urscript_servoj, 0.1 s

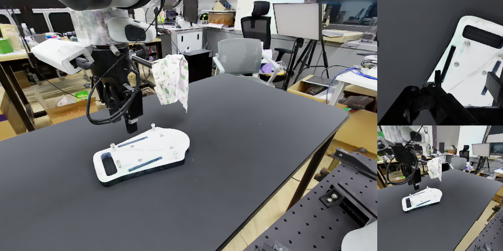R joints 3 10 24 -133 -3 142 103, 459 236 157, -3 3 -100, 97 25 -3, 62. Camera 86 308 384, 69 -46 -55, -56 -83 -1
servoj([0.0477, 0.1704, 0.4129, -2.3268, -0.0481, 2.4775, 1.8039])
rq_move(74)

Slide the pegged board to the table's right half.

servoj([0.1419, 0.3313, 0.3555, -2.2019, -0.1883, 2.5139, 2.1115])
rq_move(72)
